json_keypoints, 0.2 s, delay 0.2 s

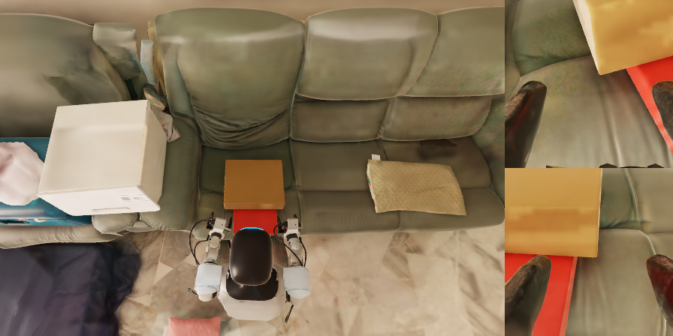R 242 -161 586, 86 13 -49, 11 -99 -7, 72. L 239 152 559, 84 -10 -53, -21 -97 -14, 81. Camera 69 10 1797, 33 0 -95, 3 -100 1
{"right": {"points": [139.3, -177.1, 645.3, 237.3, -116.0, 589.2, 247.6, -206.9, 583.0]}, "left": {"points": [137.9, 163.9, 622.0, 228.8, 102.9, 551.7, 249.5, 200.3, 565.9]}}

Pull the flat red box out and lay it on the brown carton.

{"right": {"points": [152.9, -159.7, 638.3, 239.3, -92.8, 582.8, 257.5, -138.3, 578.2]}, "left": {"points": [98.1, 157.4, 629.2, 181.1, 96.3, 549.8, 220.4, 179.4, 590.6]}}
